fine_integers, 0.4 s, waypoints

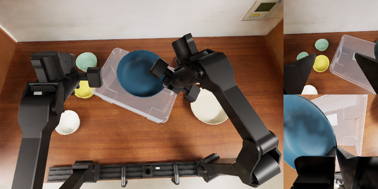R 310 -70 260, 22 33 -92, -47 -79 -40, 0. L 354 241 315, 77 -1 -64, -3 -100 -2, 85. Camera 66 28 794, 36 -1 -93, -3 -100 0
30991,-7044,26024,-26485,7336,-1812,0,35372,24138,31453,-28348,499,-13360,8516

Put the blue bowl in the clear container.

34393,-685,12903,-26519,10402,-1480,0,35381,24139,31464,-28343,499,-13368,8518
